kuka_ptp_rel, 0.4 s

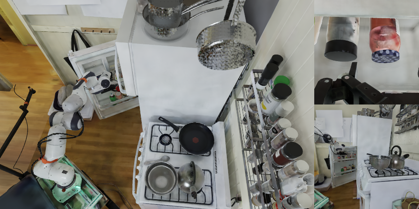R joints 29 50 -4 -70 64 145 -85, 764 460 21, 31 69 -65, -91 41 0, 87. Camera 163 -715 1517, 41 34 -85, 65 -76 0

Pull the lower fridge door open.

PTP_REL {A1 -0.04, A2 -0.04, A3 0.09, A4 -0.01, A5 -0.07, A6 0.00, A7 0.03}
GRIP(87.6)
